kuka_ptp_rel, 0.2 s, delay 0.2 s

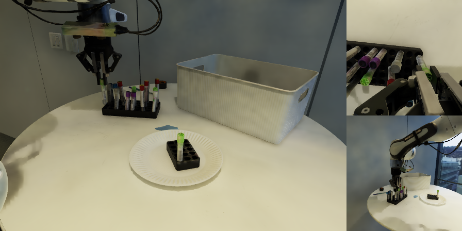R joints 13 -4 0 -120 -1 117 -9, 514 121 117, -1 0 -100, -39 92 0, 15. Camera -57 -355 346, 83 34 -44, 39 -92 3

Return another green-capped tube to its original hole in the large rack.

PTP_REL {A1 -0.03, A2 0.30, A3 -0.03, A4 -0.52, A5 -0.01, A6 0.83, A7 -0.04}
GRIP(0.0)
